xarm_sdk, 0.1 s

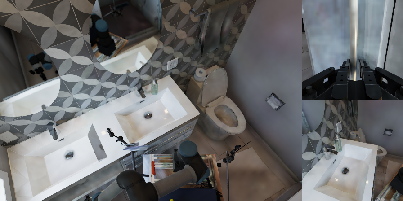R -269 701 -110, 77 34 -53, 46 28 84, 17. Camera -411 242 1472, 53 0 -85, 1 -100 0
arm.set_servo_cartesian([-269.1, 700.8, -109.6, 122.4, 3.2, 116.1])
arm.set_gripper_position(173)

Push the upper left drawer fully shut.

arm.set_servo_cartesian([-257.7, 707.4, -106.6, 122.0, 2.9, 116.0])
arm.set_gripper_position(172)
